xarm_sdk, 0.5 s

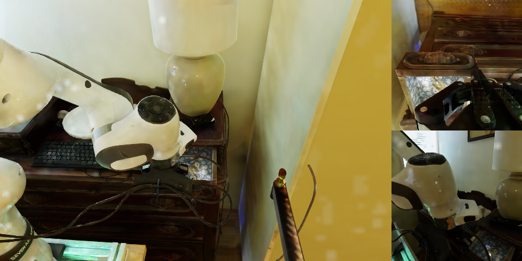R 359 210 134, -6 32 -95, -100 -6 4, 0. Camera 479 -302 736, -5 78 -63, 100 7 0
arm.set_servo_cartesian([359.3, 209.8, 134.4, 177.7, 18.7, -87.1])
arm.set_gripper_position(0)

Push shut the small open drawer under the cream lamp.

arm.set_servo_cartesian([406.1, 194.2, 83.7, 179.6, 23.4, -88.0])
arm.set_gripper_position(2)
